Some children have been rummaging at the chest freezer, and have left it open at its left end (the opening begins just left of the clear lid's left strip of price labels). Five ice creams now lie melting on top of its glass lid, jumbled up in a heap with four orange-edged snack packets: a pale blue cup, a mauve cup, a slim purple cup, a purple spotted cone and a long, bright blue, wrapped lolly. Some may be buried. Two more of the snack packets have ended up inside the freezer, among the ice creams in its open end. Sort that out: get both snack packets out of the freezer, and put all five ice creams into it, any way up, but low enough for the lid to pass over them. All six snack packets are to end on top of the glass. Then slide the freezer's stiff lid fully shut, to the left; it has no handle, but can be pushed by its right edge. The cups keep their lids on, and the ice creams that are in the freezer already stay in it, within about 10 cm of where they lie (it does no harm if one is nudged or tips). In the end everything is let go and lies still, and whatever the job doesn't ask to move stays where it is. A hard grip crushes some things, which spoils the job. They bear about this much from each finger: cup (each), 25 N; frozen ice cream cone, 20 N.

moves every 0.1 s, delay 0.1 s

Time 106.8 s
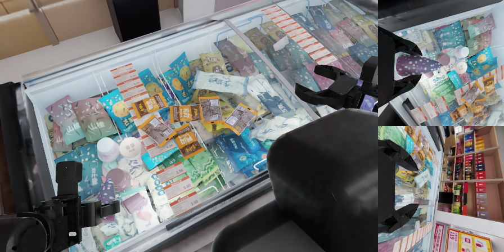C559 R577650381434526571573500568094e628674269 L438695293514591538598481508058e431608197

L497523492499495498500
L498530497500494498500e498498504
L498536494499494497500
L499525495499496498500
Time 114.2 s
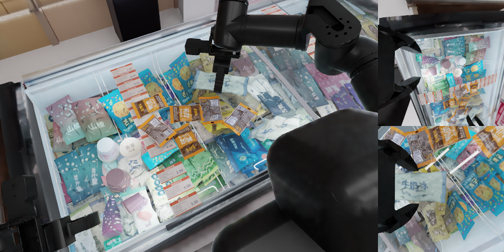C559 R524696407501600500517500598094e575603356 L433670280514590541594475524073e441599183

R499506500
R499504500
hold
hold
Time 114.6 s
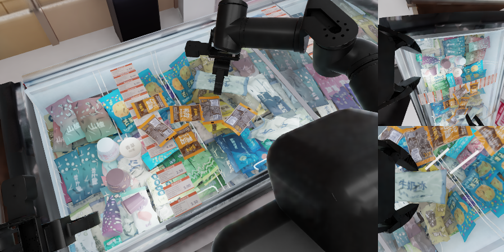C559 R524698406501600500517500598094e575604356 L433670280514590541594475524073e441599183

hold
hold
R499500500500500501460
R500500500499500501460
R501500499499500500460
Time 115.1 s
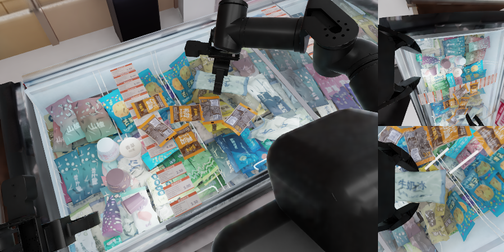C559 R524697406499600499517501599087e575604356 L433670280514590541594475524073e441599183

R501501501500500499460
R501501500500500500460
R501500500500500500460
R501491499
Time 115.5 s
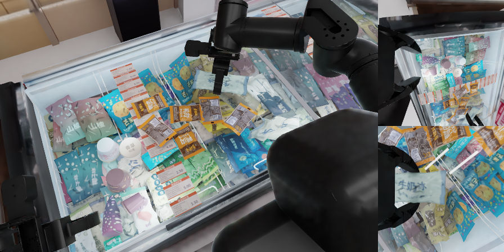C559 R524697407500600500517500598087e575603356 L433670280514590541594475524073e441599183

R500483499
R498469501
R499460502
R498473502
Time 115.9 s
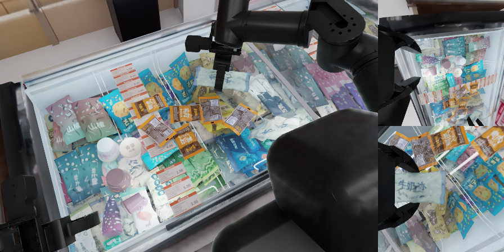C559 R524688406500600499517501598087e576600357 L433670280514590541594475524073e441599183

R499489502
R500499500
hold
R499498501
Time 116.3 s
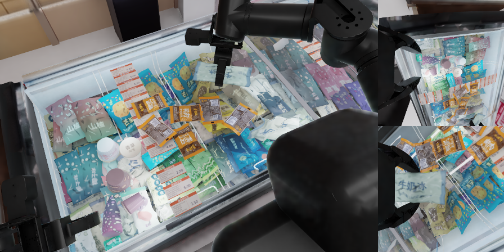C559 R524685407500600499517501599087e577596357 L433670280514590541594475524073e441599183

R499498501
R499498501
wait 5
R500500488500496500490
R500501476500491500490
R499501465499489500490
R498500462499488500490
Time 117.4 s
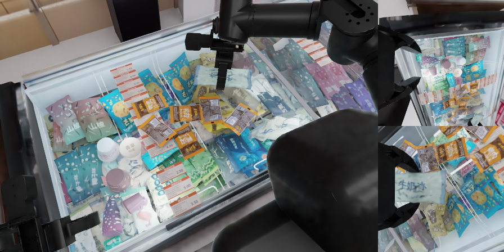C559 R524685399501600500508500600087e581594357 L433670280514590541594475524073e441599183

R498500462499487500490
R499500462500487500490
R499500461500488500490
R499500461499488501490
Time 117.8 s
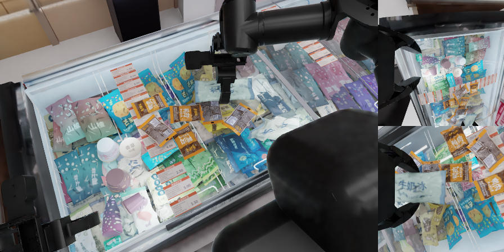C559 R524686384501600500490500600087e588592358 L433670280514590541594475524073e441599183

R499500462499488501490
R500500463500488500490
R499500462500487500490e502491498
R499500462500487500490e501490498
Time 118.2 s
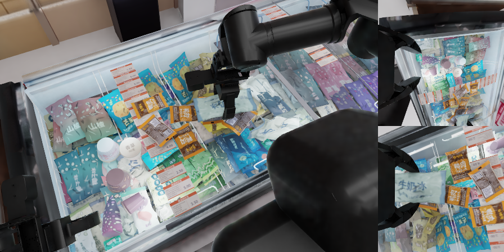C559 R524686369500600500473500596087e591591359 L433670280514590541594475524073e441599183

R501501464500488500490
R500502462499488500490
R500501462499487500490
R500502462500487500490
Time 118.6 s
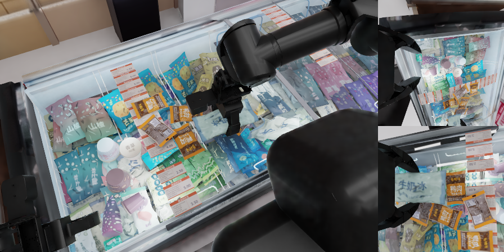C559 R524686354500600500457500590087e590588358 L433670280514590541594475524073e441599183

R500502464500488500490e491492497
R500505466500487500490e490493497
R500508472500487500490
R501509475499489499490
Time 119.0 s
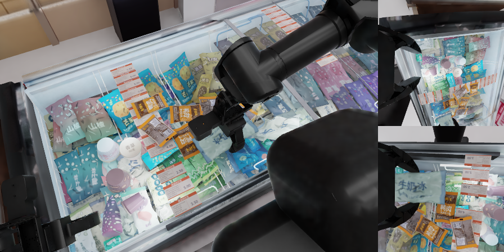C559 R523688341500600500441500581087e587587357 L433670280514590541594475524073e441599183

R502506482499493499490
R501509489500494500490
R501512492500494500490
R502512492499494499490
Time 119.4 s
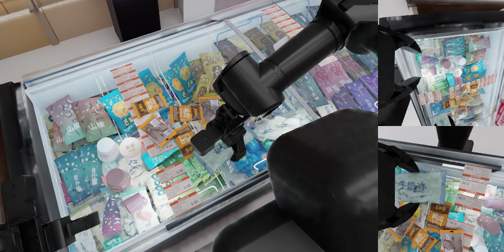C559 R523691337500600501434500575087e585588357 L433670280514590541594475524073e441599183

R502510493499495500490
R502508494499496500490
R502507494499497499490
R501507495500497500490
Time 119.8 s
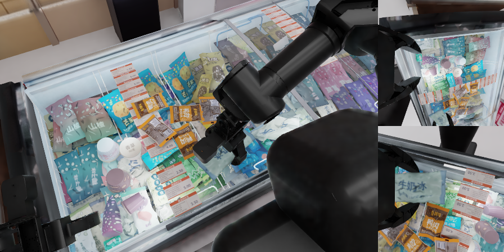C559 R524694335500600500430500571087e584589357 L433670280514590541594475524073e441599183

R501507495500497500490
R502507495499497500490
R501505496
R502503497
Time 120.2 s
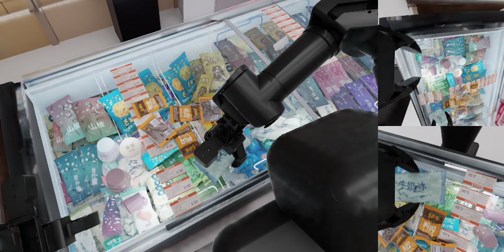C559 R524696334500600500427500569087e583589357 L433670280514590541594475524073e441599183

R501501498
R501501498
R501501498
R501501498
hold
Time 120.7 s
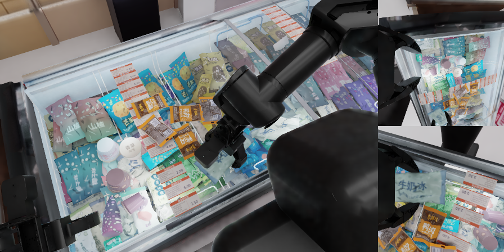C559 R524696334500600500427500568087e583590357 L433670280514590541594475524073e441599183

hold
hold
R500500500500500500514 L511501506500504501521
R500499500500500500509 L523502512501507501521
R500499500500500500508 L532502517502510501517
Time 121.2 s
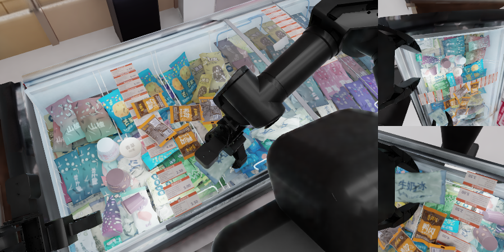C559 R524696334500600500427500568090e584590357 L437670282514590541595476519087e440599185

R500498500500500500505 L533502517502510501507
R500498500 L535502518502511501500
L523502511501507500500
R503493503501501500500 L523501511501507500500
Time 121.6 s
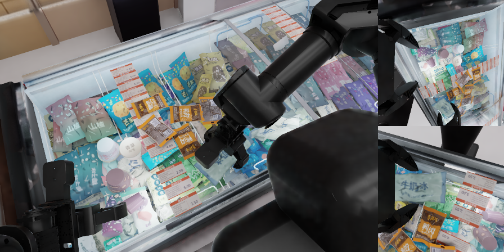C559 R524696333500600499427500568095e584589357 L449671289519589541597477506095e436601189

R506487506502502500500 L528501516502509501500
R507484508502502501500 L535502518503511501500
R504489505 L522501511502507501500e492500513
R511486509502502501500 L522502511501507501500
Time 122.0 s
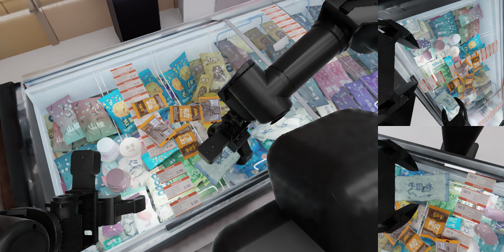C559 R526691336499600501429499570095e589586357 L459672294522588542598479494094e432603196

R519481515503503501500 L528502515502509502500
R521477519504504502500 L536502517503511501500
R514486512503502501500 L523501511502507500500
R516490513502502501500 L522501511502506500500
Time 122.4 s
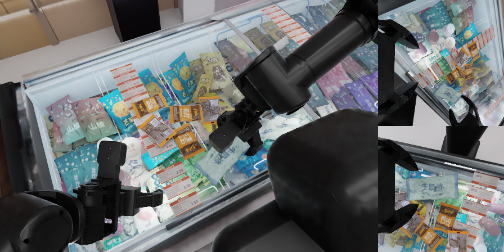C559 R533684341497600505432494573095e599582356 L469672300525587542597481482094e428605204

R523490519503503501500 L528502515503508501500
R527489522503504502500 L536502516503511501500
R518493513502503501500 L523502510501507501500
R518496513502503501500 L523502510501507500500
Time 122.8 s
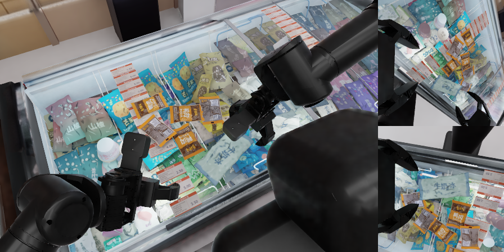C559 R541680348495600508435491576095e611579354 L480673306527586542594484471094e424610214

R524496519503503501500 L528502514503508501500
R529496522502504501500 L533503517504510501500
R519497513 L522502510502507501500e498516526
R519497513502502501500e527507492 L521502510502506501500e500518528
